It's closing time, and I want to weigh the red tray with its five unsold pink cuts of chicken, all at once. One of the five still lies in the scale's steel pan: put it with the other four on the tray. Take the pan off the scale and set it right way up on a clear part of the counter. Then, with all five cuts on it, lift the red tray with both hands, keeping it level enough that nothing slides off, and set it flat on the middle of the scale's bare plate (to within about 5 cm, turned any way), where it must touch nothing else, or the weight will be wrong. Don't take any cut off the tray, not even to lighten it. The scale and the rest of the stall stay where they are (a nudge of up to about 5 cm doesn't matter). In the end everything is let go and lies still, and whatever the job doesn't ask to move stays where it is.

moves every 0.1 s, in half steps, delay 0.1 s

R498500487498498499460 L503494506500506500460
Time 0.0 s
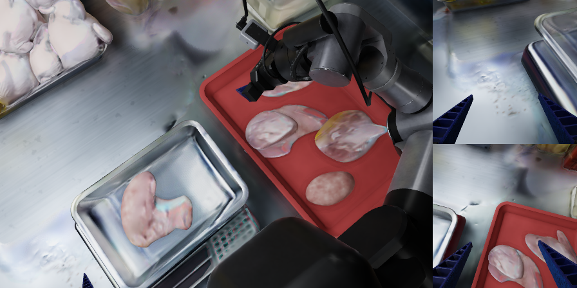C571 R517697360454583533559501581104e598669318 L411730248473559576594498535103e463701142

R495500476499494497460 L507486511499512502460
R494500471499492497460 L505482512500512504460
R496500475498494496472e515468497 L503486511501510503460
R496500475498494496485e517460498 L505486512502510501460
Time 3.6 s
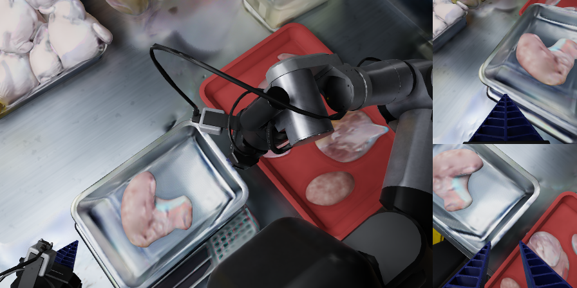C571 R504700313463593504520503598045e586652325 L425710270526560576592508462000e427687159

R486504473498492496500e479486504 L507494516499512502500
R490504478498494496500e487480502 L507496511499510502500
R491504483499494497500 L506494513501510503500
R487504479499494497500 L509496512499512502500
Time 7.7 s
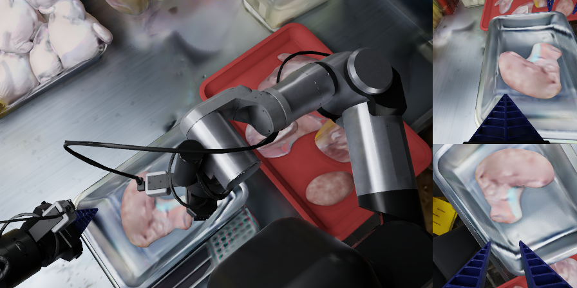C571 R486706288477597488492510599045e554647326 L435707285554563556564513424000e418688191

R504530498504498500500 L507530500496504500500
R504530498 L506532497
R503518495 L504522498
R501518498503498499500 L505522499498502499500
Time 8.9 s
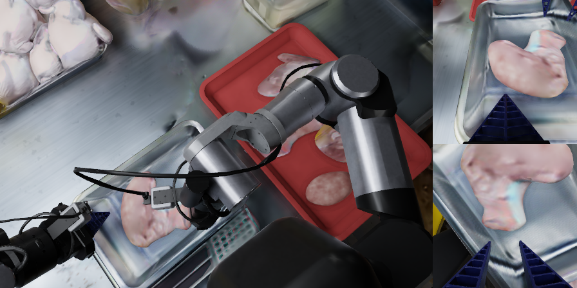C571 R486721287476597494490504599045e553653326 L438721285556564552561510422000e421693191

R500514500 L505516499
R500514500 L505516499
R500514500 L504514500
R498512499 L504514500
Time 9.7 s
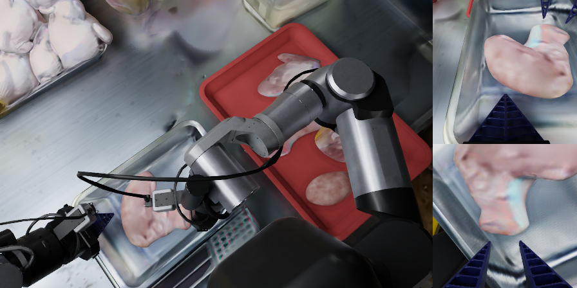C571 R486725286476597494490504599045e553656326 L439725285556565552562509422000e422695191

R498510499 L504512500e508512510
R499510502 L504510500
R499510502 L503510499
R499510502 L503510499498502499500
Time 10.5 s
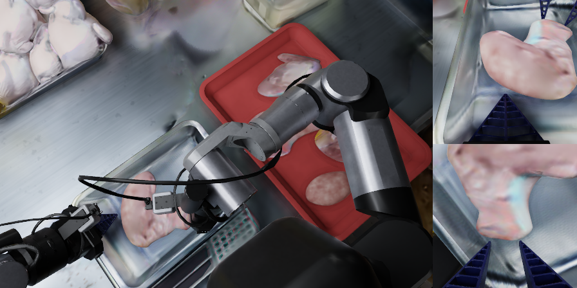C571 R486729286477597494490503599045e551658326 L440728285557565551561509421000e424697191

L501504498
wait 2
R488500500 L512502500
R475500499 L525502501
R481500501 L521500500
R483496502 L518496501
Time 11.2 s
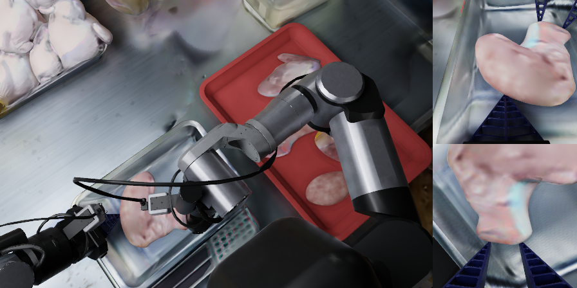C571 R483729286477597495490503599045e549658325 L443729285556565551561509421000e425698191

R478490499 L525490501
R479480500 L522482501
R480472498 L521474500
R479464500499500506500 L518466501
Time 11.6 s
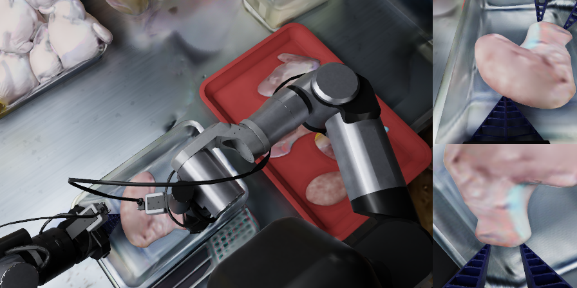C571 R483727286480598495490503599045e547656324 L443727285555566551562509422000e424697191

R481460501499500506500 L517462503
R481458501500500507500 L517460503
R481462501500500507500 L518462501
R481462501500500507500 L518462501
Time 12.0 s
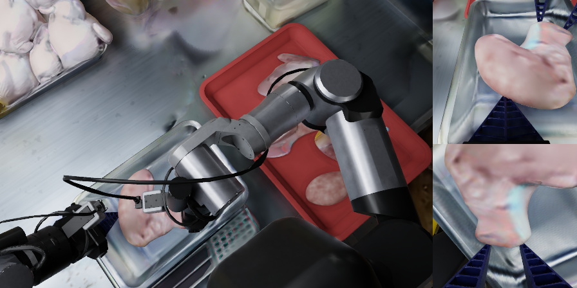C571 R483721286480598495490503599045e547653324 L443721285555566551562509422000e423695192

R482460499499500506500 L518462501
R481458501499500506500 L516460500
R481460501499500509500 L515460502
R481470501500500507500 L517470503
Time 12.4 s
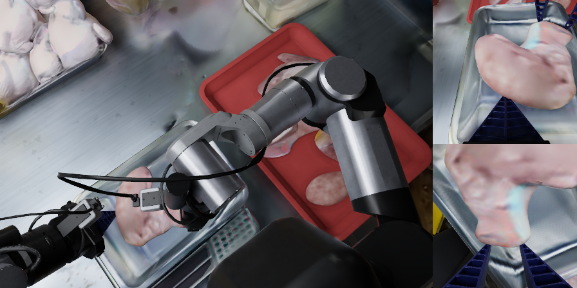C571 R483715286480598495489503599045e547651324 L443715285555566551562509422000e421693193

R484482500499500506500 L518484501
R483490497499500506500 L519490499
R483490497499500506500 L517490498
R483490497499500506500 L517490498
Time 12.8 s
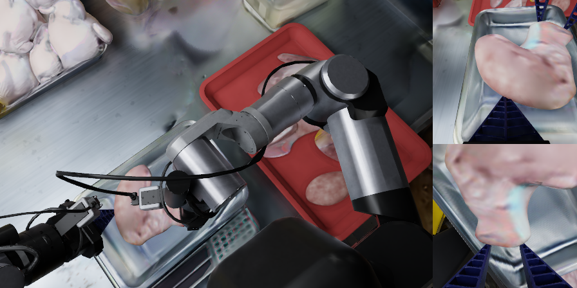C571 R483714286480598495489503599045e547650324 L443714285555566551562509422000e421692193

R482490499499500506500 L517490498
R482490499499500506500 L519490499
R483490497499500506500 L519492499
R483492497499500506500 L519492499
R483492497499500506500 L517492498
R483490497499500506500 L517492498
R483490497499500506500 L519492499
R483492497499500506500 L519492499
R483492497499500506500 L517492498
R494490503499500506500 L527492505
R504490509499498506500 L539492509501502498500
R511492513499498506500 L546492513
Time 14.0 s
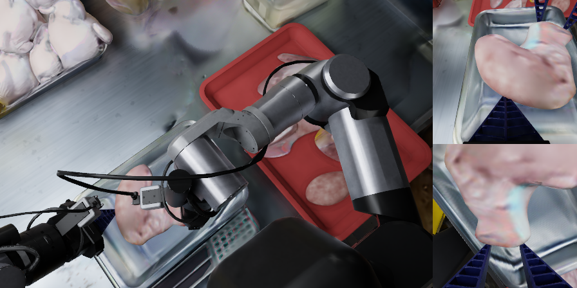C571 R485714288480598495489503599045e549650325 L445714286554566552563509423000e421693194

R510492511499498506500 L545492510502502497500
R510492511499498506500 L545492510
R503492506499498506500 L537494508
R503492506499500506500 L539494509
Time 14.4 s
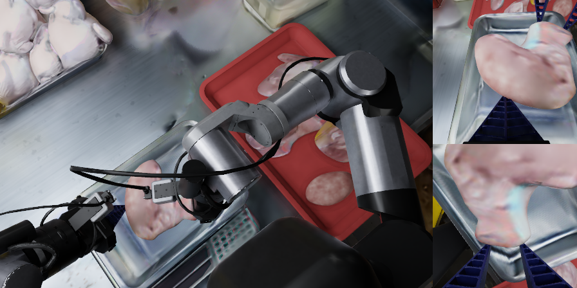C571 R489714290480598494487503599045e555649326 L450714288554566552564509424000e422694195

R508492507499500506500 L543492509501502498500
R511492509499498506500 L545492510
R511492509499498506500 L546492508
R511492509499498506500 L545492510504502498500
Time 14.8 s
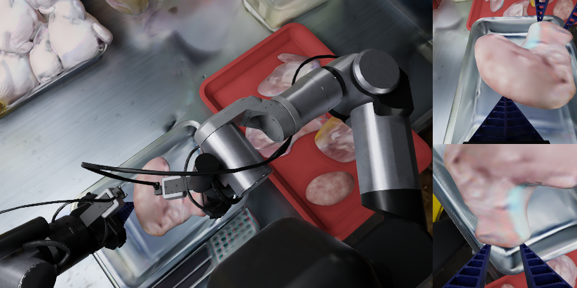C571 R495714292480598494486503599045e561649327 L455714290553567553565509424000e423695196

R511492509499498506500 L545492510
R512492507499498506500 L546492508
R508492507499498506500 L542492508
R508492507499498506500 L542492508502502497500
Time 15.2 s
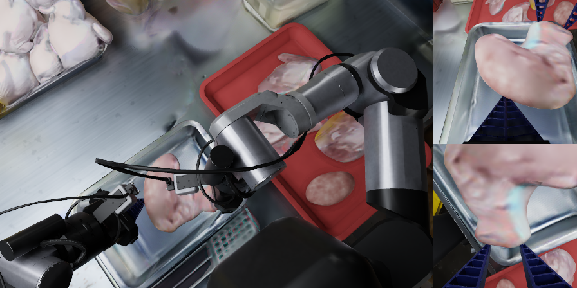C571 R500714295480598494485503599045e567649327 L460714292552566554566509425000e424696198

R510492506499498506500 L544492507
R512492507499498506500 L546492508
R510492506499500506500 L546492508
R512492507 L546492508
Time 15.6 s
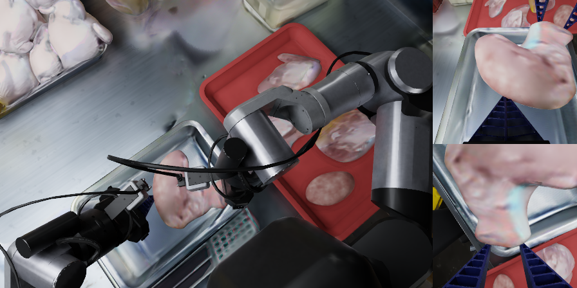C571 R505714297480598494484503599045e574648327 L466714294552566554566509426000e425697200

R512492507499498506500 L547490507
R512492507499498506500 L547490507502502497500
R508492507 L543490506
R508492507 L543490506
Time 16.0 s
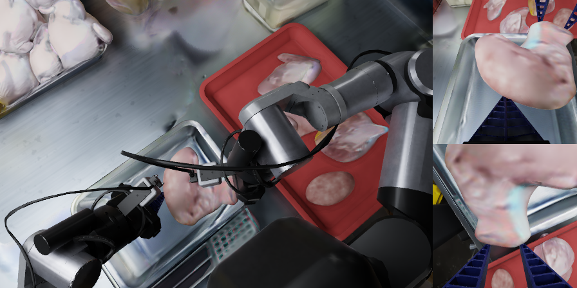C571 R510714298480598493484504599045e581646326 L471714295551566555567509427000e426698203

R510492506 L544490507
R513492505500498504500 L547492507
R512492507500498504500 L547492507
R512492507499498506500 L547490507502502497500
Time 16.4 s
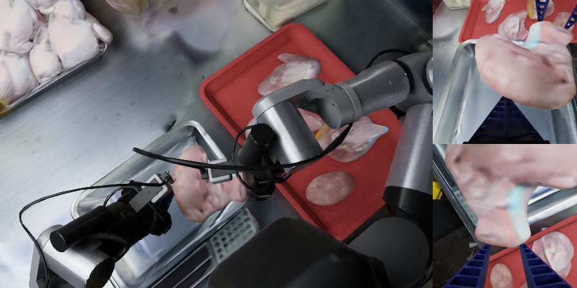C571 R516714300480598493483504598045e588644324 L477714297551566555567509427000e428699206

R512492507500498507500 L547490507
R513494505500498507500 L547490507
R509494505 L544490505
R509494505e525498489 L542490504
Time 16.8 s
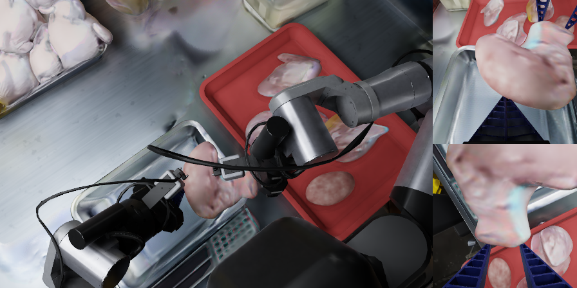C571 R521714302480598493482503598045e595642320 L482714298551566555568508427000e429700209

R510492506e527494486 L544490505
R513492505 L548490505503504499500
R513494505 L548490505
R513494505 L549490503502504497500
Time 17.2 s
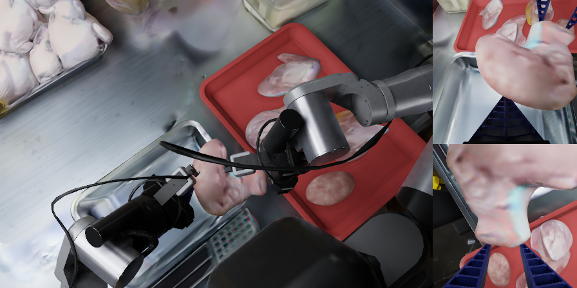C571 R527713303479598493482503598045e601640317 L488714300550566556568509428000e431700213

R513494505 L547490502
R512494507 L546490504
R509494505500498504500 L543490502
R509494505 L543490502
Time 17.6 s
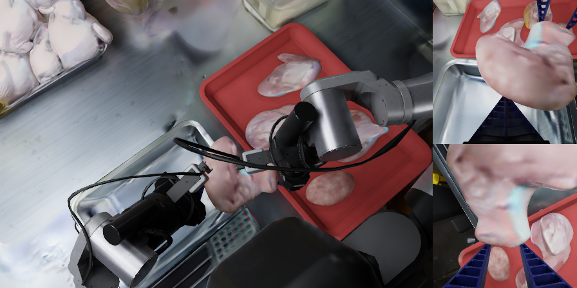C571 R532713305480598493481504598045e607635311 L493714301550566556569509428000e433701216

R510494506 L546490504502502497500
R513494505 L549490503
R514494504 L548490501
R513494505 L547490502503506499500
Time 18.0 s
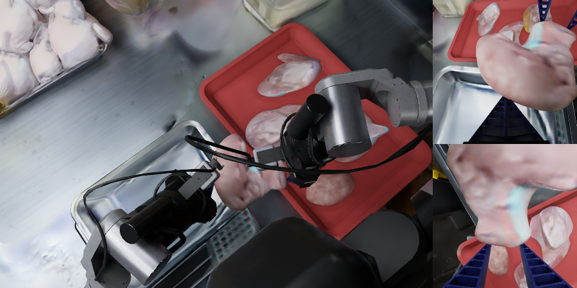C571 R538713306480598493481503598045e612630305 L499714303549566556570509429000e436702220

R513496505 L547490502
R513496505 L547490502
R510496506 L544490500
R510498506500498504500 L544492500500504496500
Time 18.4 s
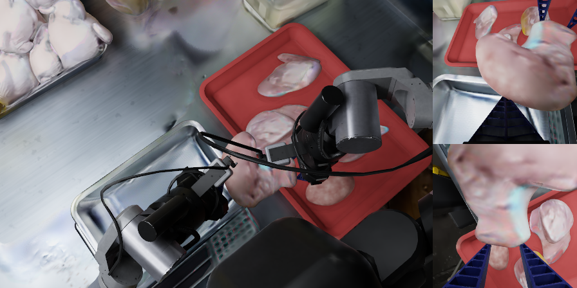C571 R543713308480598492480504598045e615625299 L504713304549566556569510429000e439702224

R512498507 L547492502
R513498505 L546492504
R513498505 L546494504
R513500505 L547494502502502497500
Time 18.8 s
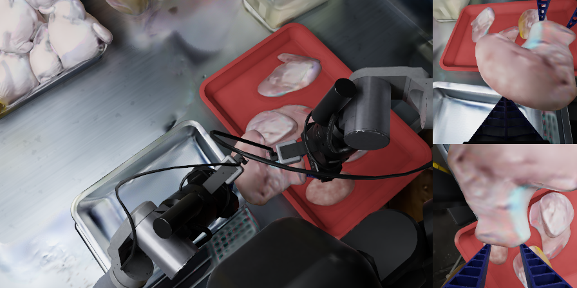C571 R549713309480598492479503598045e617621293 L510714305549567556569509429000e442702227

R513500505 L547494502
R513500505 L547492502502504497500e503488518
R509498505 L543492502502504497500e497484517
R506502506 L540496503505504496500
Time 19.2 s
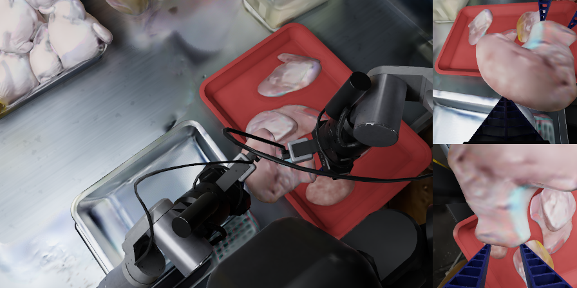C571 R554714310480598492479504598045e619618288 L515715306548567557570509429000e444701230

R509506505 L543500502505504496500
R511510504 L547504500503504495500
R511510504 L545504498500504496500e504490514
R511510504 L545504498501504494500e500486516
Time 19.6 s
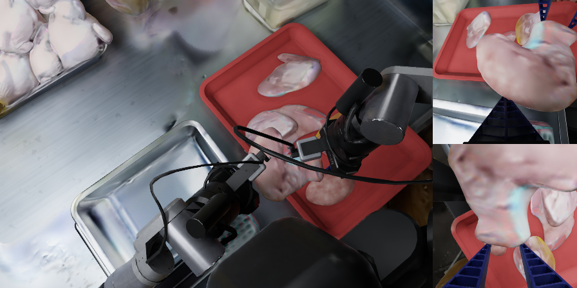C571 R559716311480598492479504598045e620617284 L520717307548566557571509430000e446701231

R510510506502498504500 L545502503503506495500
R512510507 L546502501502506497500
R509508505 L541498501502504497500
R505510503 L539502500503504495500
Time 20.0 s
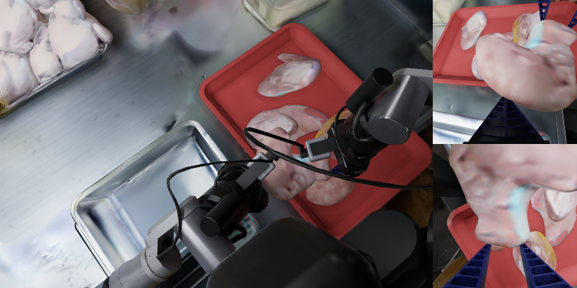C571 R564718312480598492478503598045e620616282 L525720309548566557570509430000e446700233

R507514504 L539506500503504495500e498490511
R510516503 L543508497503504495500e497486512
R507516504 L539506500505506496500
R508516502 L540508498503506495500
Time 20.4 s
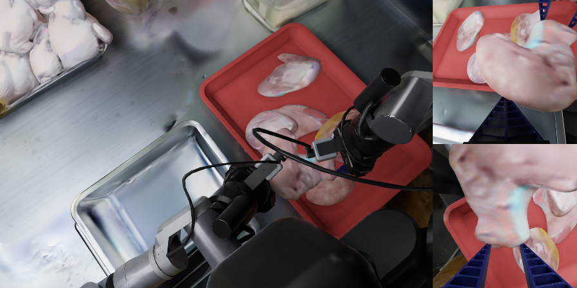C571 R568722313480598493479503598045e620616281 L529724309549565558570510430000e447699235

R510516503 L542508499503504495500
R510518503 L543508497501504494500e508492514
R505514503501500503500e509514501 L539504497501504494500e503486515
R503514502e512516500 L536502498502504497500
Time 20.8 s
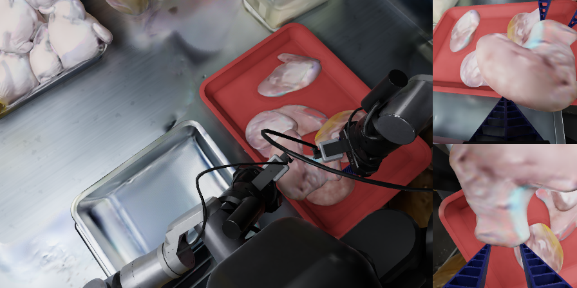C571 R573725314480598493479503598045e621616281 L534728310549565558570509430000e449700236

R503516502 L538506499502504497500
R506518501 L540508498503504495500
R506518501501500503500 L540510498503504495500
R507520500 L541510496501504494500e506490513
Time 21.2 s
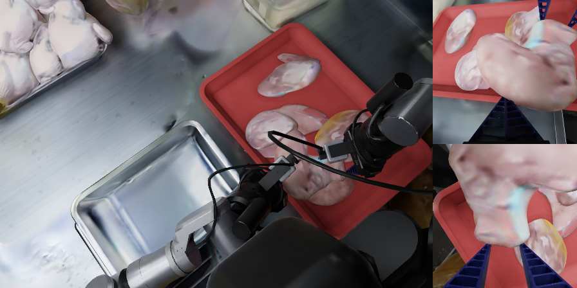C571 R577729315481598493479502598045e622618281 L537732311549565558570510430000e451700237

R507520500 L540508495501504494500e503486515
R504518500e509516501 L536504498505504496500
R504516500e512518500 L536504498503504495500
R497508501 L530496497501504494500
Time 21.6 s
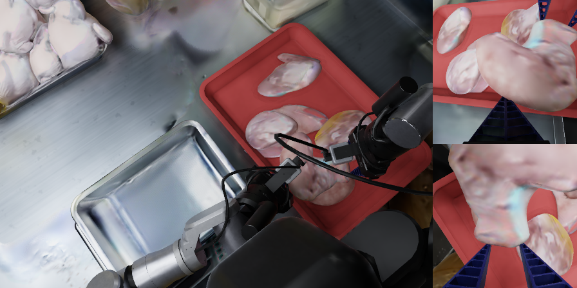C571 R580733315481598493479502598045e623619281 L541736311550564558570510430000e452699238

R494508499 L526496495503504495500e500488512
R494512499 L527500493503504495500e500488512
R493514496 L527502493502504497500
R495512497 L527500493
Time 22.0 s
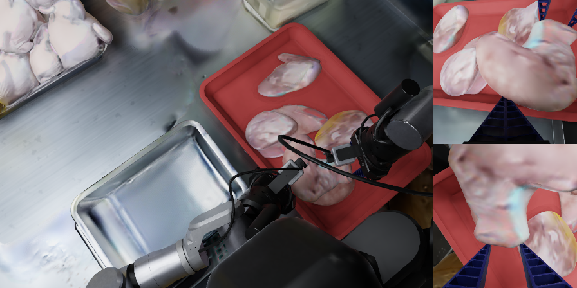C571 R582735315481598493479502598045e624620281 L543738311550564558570510430000e452698239

R496510495e507512500 L528498491502504497500
R494510494e508514498 L528498491503504495500e502492508
R492508498 L526496492501504494500e501488510
R489508498 L524494495502504497500
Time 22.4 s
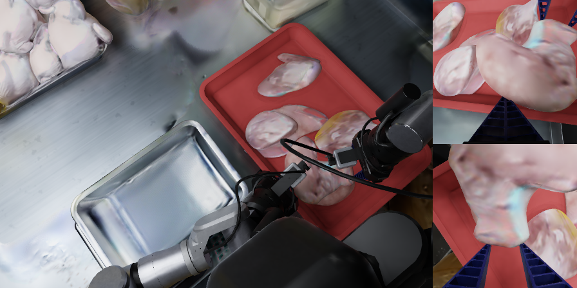C571 R584738314481598493479503598045e624622281 L545740310550564558570509430000e453698239

R491508499 L524494495502504497500
R492506498 L525494494503504495500
R492506498 L525494494501504494500
R492508498 L526496492501504494500e501490510
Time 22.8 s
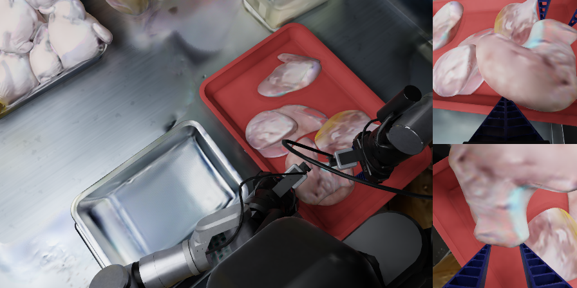C571 R584739314481598493479502598045e624622281 L545742310549564558570510430000e453698240

R490504497 L525492494501504494500e500486512
R487504499 L519490495502504497500
R486506501 L518492497502504497500
R487510499 L519496495503504495500
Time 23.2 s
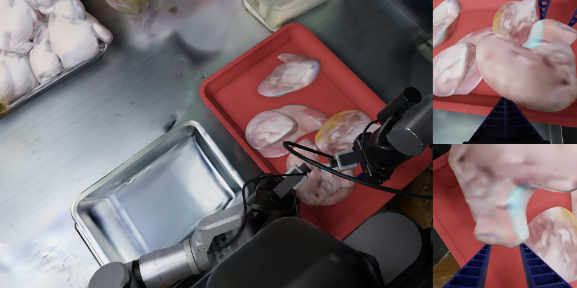C571 R585741313481598493479503598045e624622282 L546743309549565558571509430000e453697241

R487510499 L521496496503504495500
R488508497 L521496496501504494500e500492507
R488506497 L519492495501504494500e499488509
R488502497 L519488495502504497500
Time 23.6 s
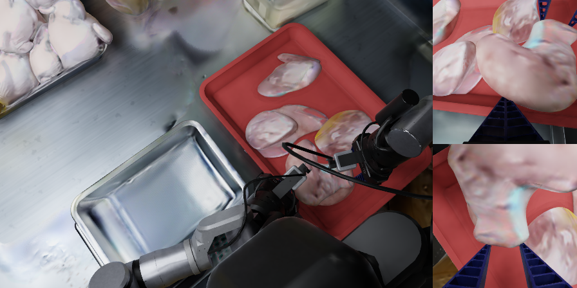C571 R585742314481598494479502598045e624623283 L546745310550564558571509430000e453696241

R488500497 L520488493
R488500497 L520488493502504497500
R488500497 L520486493502504497500
R488500497 L520486493500504496500
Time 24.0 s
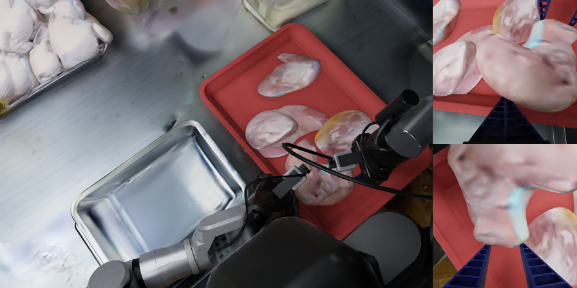C571 R585742314481598494479502598045e624623283 L546745310549564559571510430000e453696241

R488500497 L520488493501504494500
R488500497 L519488495503504495500
R488500497 L519486495503504495500
R488500497 L520486493500504496500
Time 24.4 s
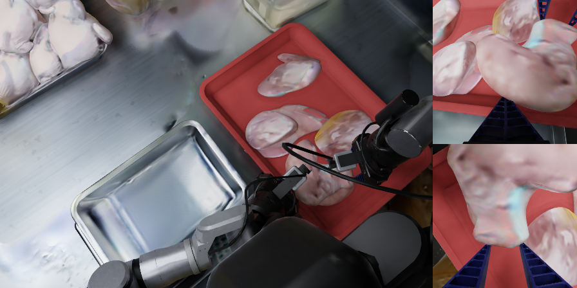C571 R585742314481598494479502598045e624623283 L546745310549564559571510430000e453696241

R488500497 L520486493500504496500
R488500497 L519486495500504496500
R488500497 L519486495503504495500
R487500499 L519486495503504495500
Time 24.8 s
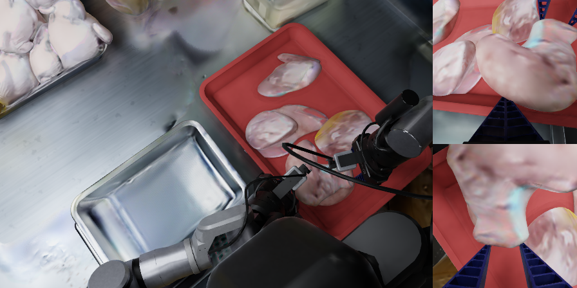C571 R585742314481598494479502598045e624623283 L546745310549564558570510430000e453696241

R488500497 L519486495501504494500
R488500497 L519486495500504496500
R488500497 L519486495500504496500
R488500497 L519486495502504497500
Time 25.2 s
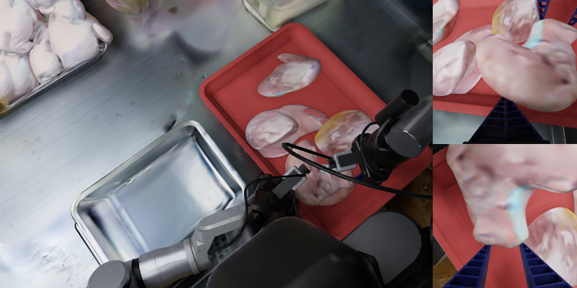C571 R585743314481598494479502598045e624623283 L546745309550564558570509430000e453696241

R488500497 L519486495503504495500
R488498497 L519486495503504495500
R488500497 L519486495503504495500
R488500497 L519486495502504497500
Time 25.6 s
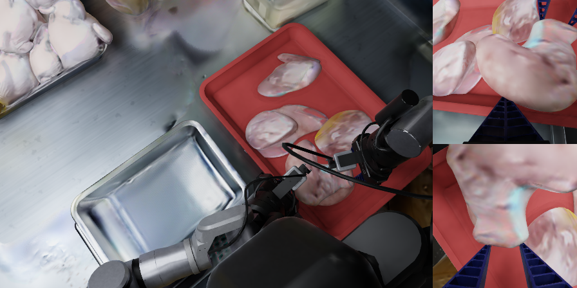C571 R585743314480598494479502598045e624623283 L546745310550564559570510430000e453696241

R488498497 L519486495500504496500
R498500499 L513486494500504496500
R511500502 L507486492503504495500
R520498505 L500486493503504495500
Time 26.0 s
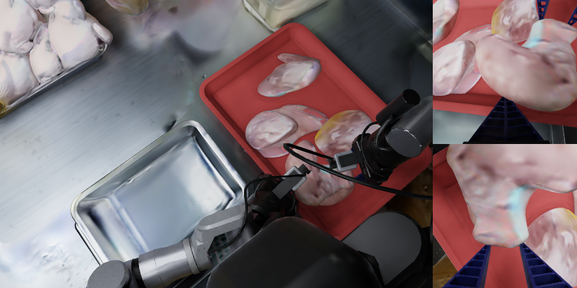C571 R585743313479598493478502598045e625625282 L546744309551563558570509429000e452695241

R525498508 L494492494
R520490509e530536460 L490484497
R511482509e530542457 L491474495
R508480510e519532467 L490468497
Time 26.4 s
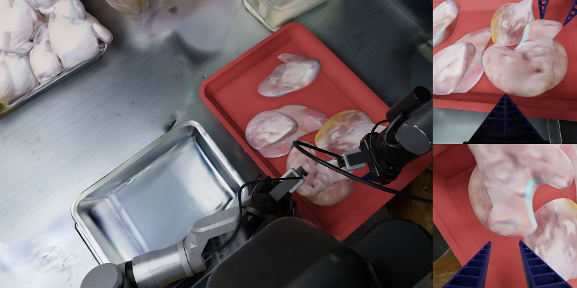C571 R590741314480598493479503598045e630631275 L544742308552563558569508428000e449694241

R508482510 L493472496e488478509
R508480510 L493472500e488474512
R507478511 L491474504
R505476512 L490472506
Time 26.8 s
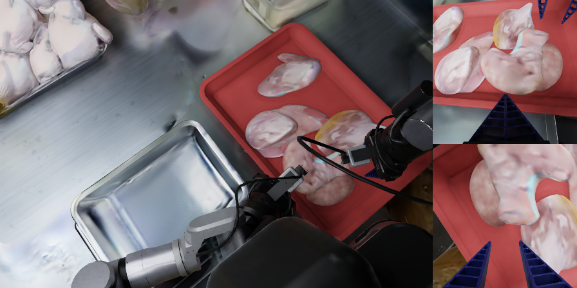C571 R591737315481598493479503598045e633637270 L543736307553563557569508428000e447690242

R504476514 L489470507
R504476514 L490468506
R505476512 L489468507
R503484511 L494478506
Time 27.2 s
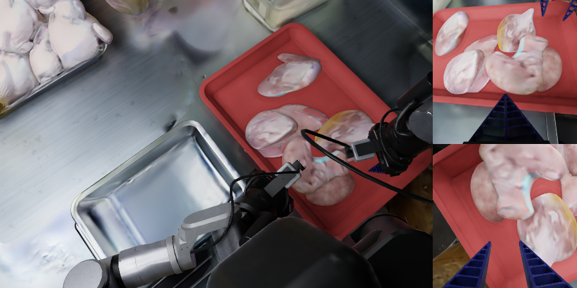C571 R592732317481598493479503598045e635644268 L541731308553563557569508428000e445687243

R501484510 L493478508
R504478509 L491474507
R502474513 L489468510
R499476513 L490470508
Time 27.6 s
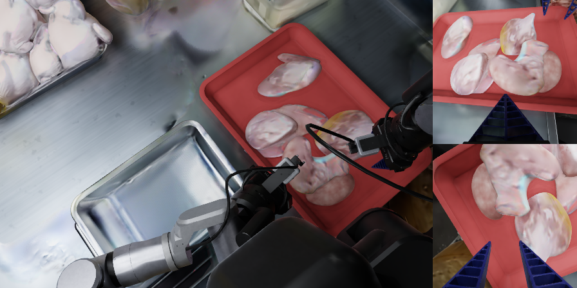C571 R592727318480598493479503598045e636651267 L539726309553563558569508428000e443683244

R499476513e499488506 L489470510
R500474512e499476506 L489470510
R501478510e498472503 L490476508
R501488505e499476502 L495486504
